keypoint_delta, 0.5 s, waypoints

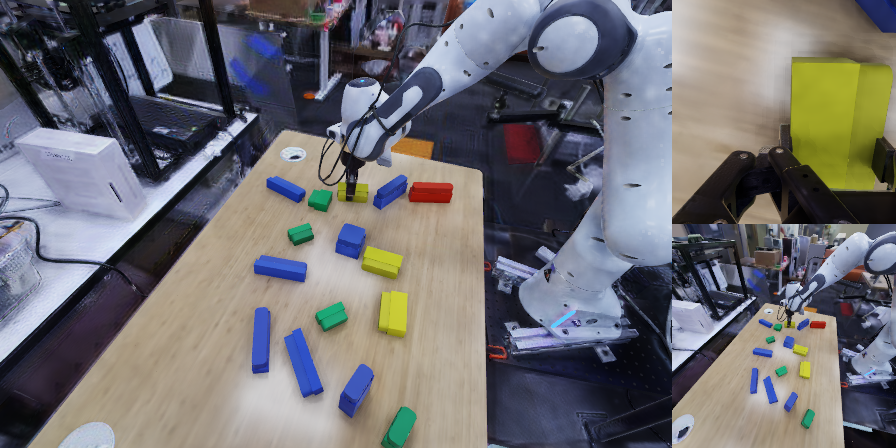R 74 666 784, 0 100 0, -6 0 -100, 55. Camera 686, 3 72 69, 100 -5 0

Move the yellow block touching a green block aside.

R498498498499501467503501534
